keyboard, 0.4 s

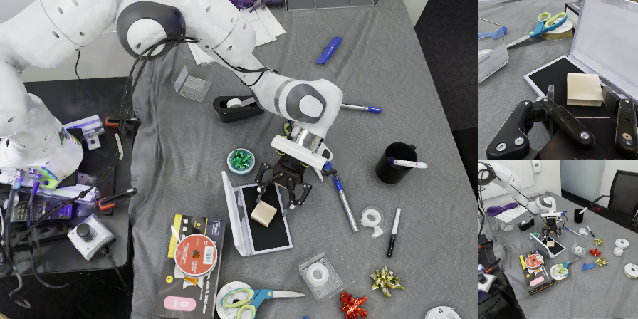R 85 1010 369, -43 48 -76, -87 0 50, 72. Camera 1046, 0 89 45, 100 0 0

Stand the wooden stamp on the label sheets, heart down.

> x1
